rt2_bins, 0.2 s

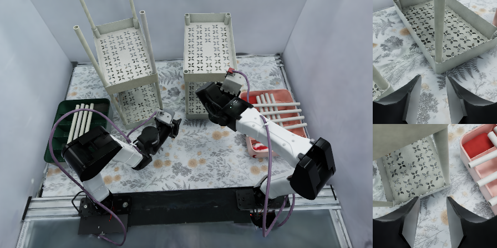R 327 -165 215, 81 -30 -50, -42 -90 -14, 35. L 327 20 103, 85 -52 -7, -52 -85 -3, 34. Camera -173 -25 929, 49 0 -87, -4 -100 -2

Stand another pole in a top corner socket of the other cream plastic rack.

0 129 103 134 142 151 95 156 131 122 124 128 128 128 156
